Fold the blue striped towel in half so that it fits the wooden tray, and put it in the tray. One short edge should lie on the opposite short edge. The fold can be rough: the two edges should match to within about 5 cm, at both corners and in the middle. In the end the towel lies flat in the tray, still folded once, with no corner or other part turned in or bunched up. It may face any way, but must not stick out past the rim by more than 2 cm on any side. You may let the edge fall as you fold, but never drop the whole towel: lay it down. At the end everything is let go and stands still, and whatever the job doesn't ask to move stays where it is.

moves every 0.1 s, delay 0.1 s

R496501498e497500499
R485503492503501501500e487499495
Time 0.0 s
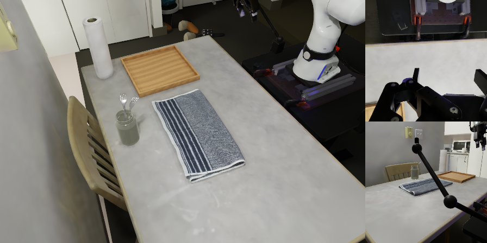C549 R570621494535593488532476408088e660521506

R469506481506502503500e473498489
R449510466510503505500e456498480
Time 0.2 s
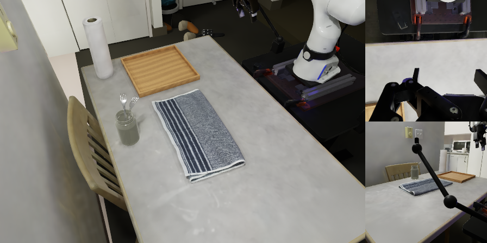C549 R568622492534593489532478408088e658521505

R431516448513503507500e439499469
R418524427514503508500e424503457
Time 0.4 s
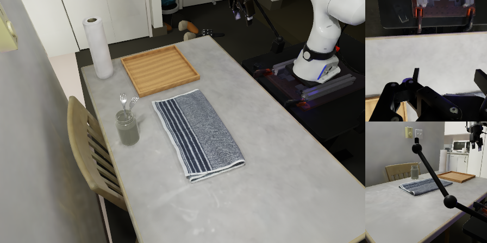C549 R563623488531595492532482407088e655521503

R412535406514504509500e414511444
R434529427510503506500e431511454
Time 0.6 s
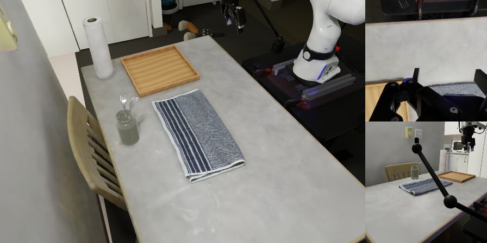C549 R552626478525597499532491406088e646521498

R437538413508503507500e430519448
R440547396506504509500e432528441
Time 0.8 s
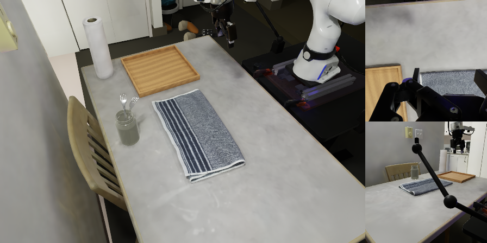C549 R542633461520598506532499405088e634523489

R453534418504504507500e450524453
R460546395503503508500e449533441
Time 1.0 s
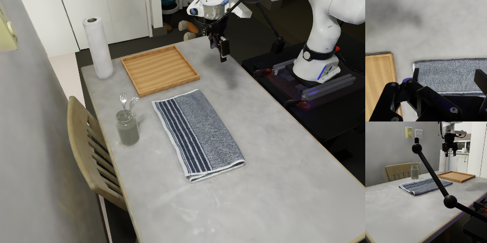C549 R536638450516598507531502405088e628525484

R468557377501503509500e452543432
R475545404500503507500e463535447
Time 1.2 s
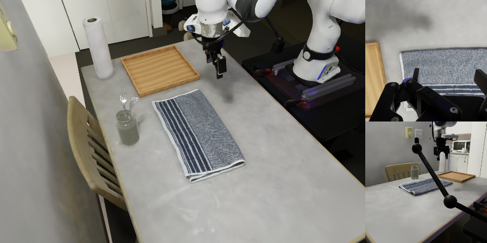C549 R532645435512599509531505405088e622529476

R487556388499503507500e465545440
R499564380497503507500e470552437
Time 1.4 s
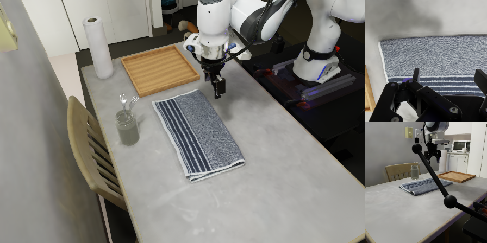C549 R530653418508599509531506405088e617534468

R498548408497503505500e478541452
R510555402496503504500e482547450
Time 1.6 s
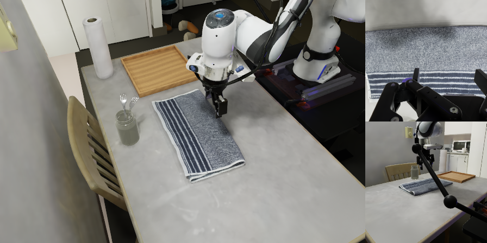C549 R531661402504600507530506405088e614539460

R516556404495504503500e486550452
R522556405494504503500e490550454
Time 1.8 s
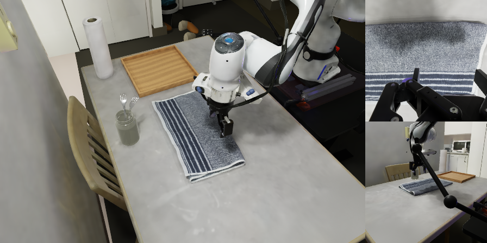C549 R535671386501600505529505405088e612547451

R524551417494504502500e493547459
R517538440495504501500e495537470
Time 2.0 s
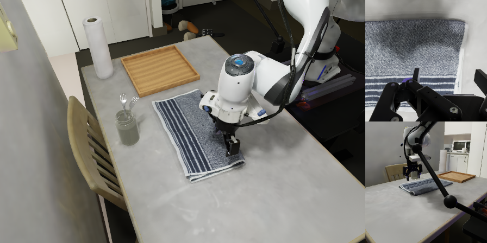C549 R539678375500600503529503404088e611552447

R504521465497503500500e495524483
R494506483498503500500
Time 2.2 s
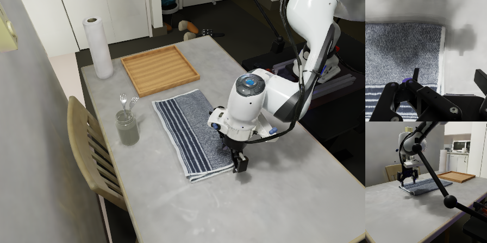C549 R544686366500600502528502404088e611557441

R490498492498503500500
R492495495498503500500
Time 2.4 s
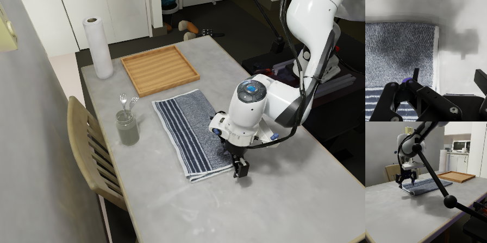C549 R544686365499600501528501404088e611559440

R494496496
R496497496
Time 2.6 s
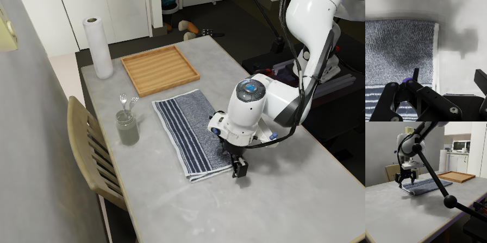C549 R543686364499600501527501404088e610559441

R497498497
R498500498
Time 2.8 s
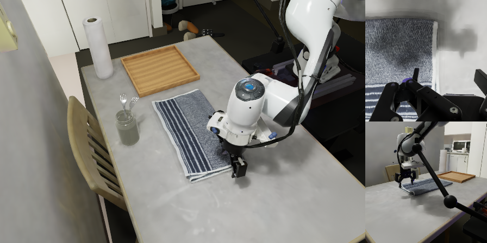C549 R542685364499600500526500404088e610559441

hold
hold
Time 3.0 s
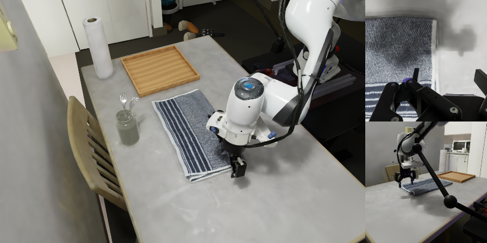C549 R542685364499600499526500403088e610559441

hold
hold
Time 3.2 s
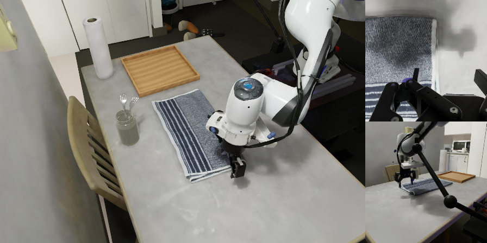C549 R542685364499600500525500403088e610559441

hold
hold
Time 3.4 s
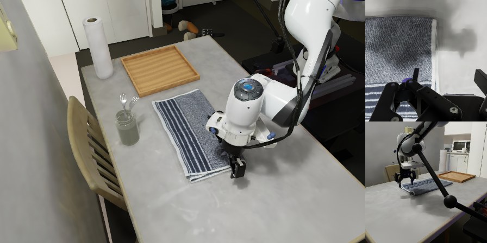C549 R542685363499600499526500403088e610559440

hold
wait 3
R498501501500499500493
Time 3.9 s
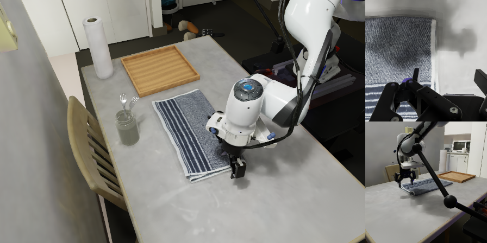C549 R542685363499600500525500403088e610559440

R496503501500499500493
R495504501500499500494
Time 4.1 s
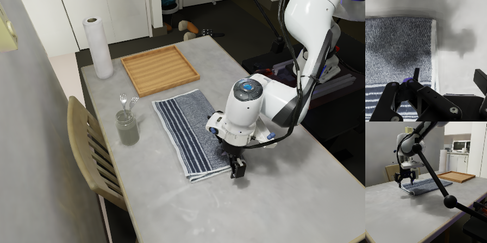C549 R542685364499600500525500403084e610559441

R494506501500499500493
R493507501500499500493
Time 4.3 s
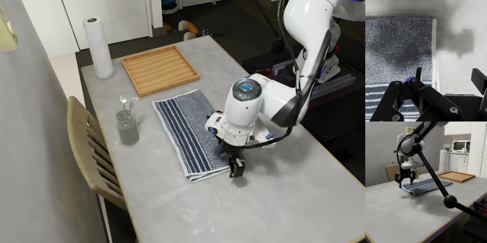C549 R541686364500600500525500403081e609560441

R493506501500499500493
R492507500500498500493
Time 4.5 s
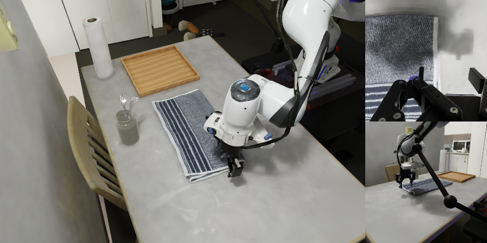C549 R540686364500600500525500403074e609560440

R492507500500498500493
R493506499500498500494
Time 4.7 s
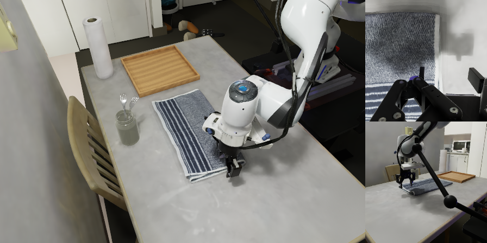C549 R539687364500600500524500403070e608561440

R493507500500498500494
R492507500500497500493
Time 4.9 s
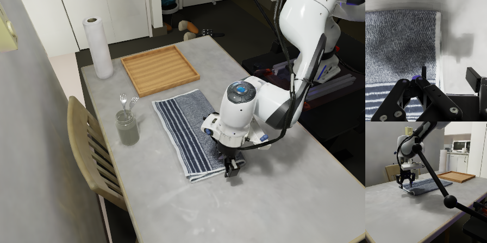C549 R538688364500600500524500403066e608562440

R493506500500497500495
R493507500500497500492
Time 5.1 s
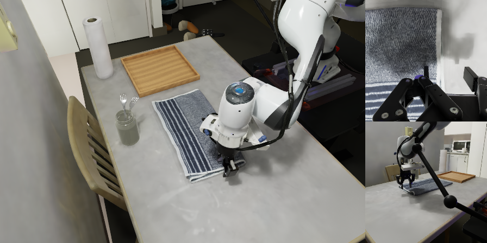C549 R537689365500600500523500403060e607563440

R493508500500497500492
R494507500500497500494
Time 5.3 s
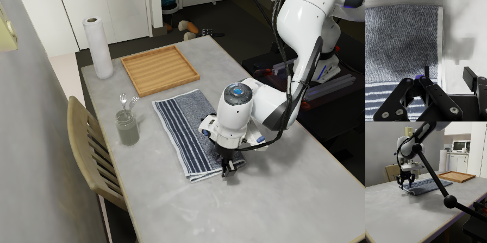C549 R537690365500600500523500403055e607564440

R494508499500496500500
R494509499500496500500
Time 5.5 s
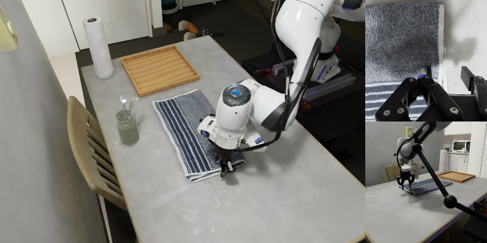C549 R536691365500600500523500403052e606565440

R495508499500496500500
R496509500500497500500
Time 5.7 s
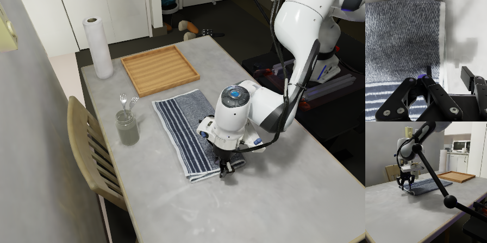C549 R535692365500600500523500403052e605566439

R497510500500497500500
R497509499500497500500
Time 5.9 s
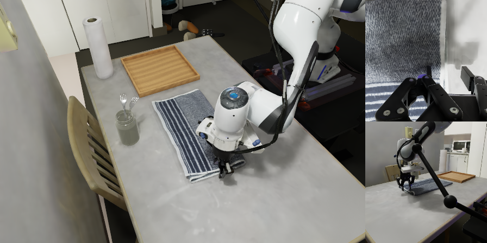C549 R535693365500600500523500403052e605567439

R497509499499496500500
R497510498499496500500
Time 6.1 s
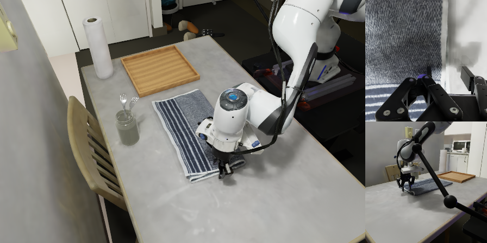C549 R535694365500600501523501403052e605568439

R497509498499497500500
R497510498499497501500
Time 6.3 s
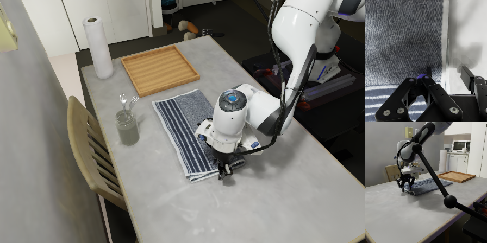C549 R535695365500600501523501403052e605568439

R498512498499497501500
R498513499499497501500
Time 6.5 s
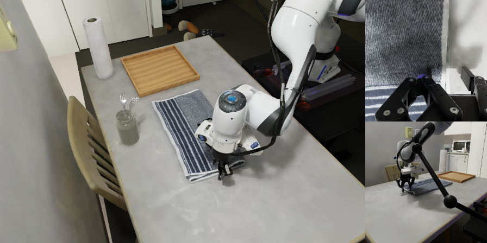C549 R535695365500600501523501403052e604569439

R498515499499497501500
R500500500500500500500
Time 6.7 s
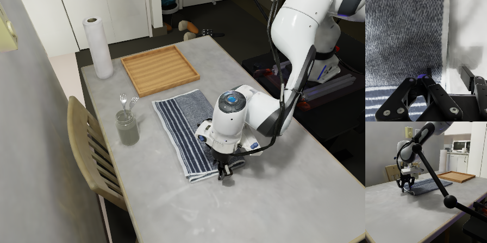C549 R535696365500600501523501403052e604569439

R500500500
hold
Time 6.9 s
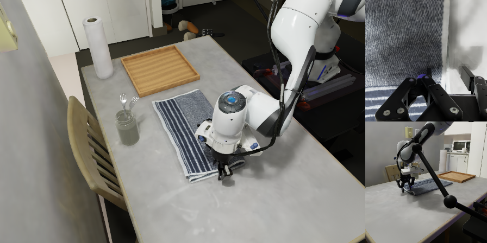C549 R535696365501600501523501403052e604569438

hold
hold
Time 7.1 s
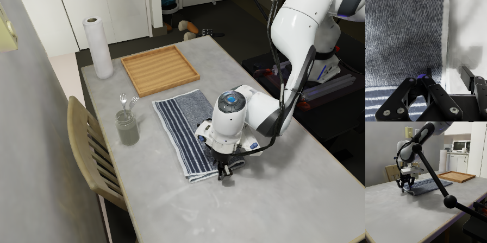C549 R535696365501600501523500403052e604569438

hold
R500501501500500500460
R500501501500499500460
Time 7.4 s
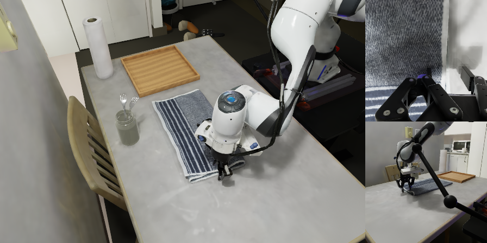C549 R535696365501600501523500403051e604569439

R501501501500499500460
R502502500500499500460
